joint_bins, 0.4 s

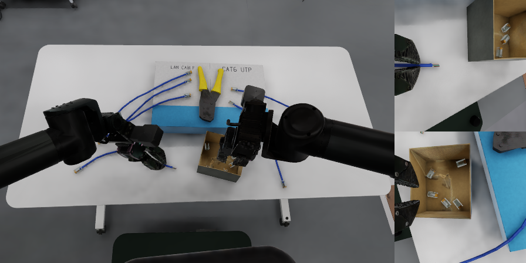R joints -76 -49 94 -114 -159 6 -78, 365 -125 108, 0 1 -100, -28 -96 -1, 21. L joints -62 45 -91 -90 19 13 -52, 390 69 14, -16 -53 -83, -96 29 0, 4. Camera 131 20 862, 40 -7 -92, -2 -100 6

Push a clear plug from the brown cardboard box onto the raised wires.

128 128 128 128 128 128 128 57 113 158 138 60 136 175 147 0
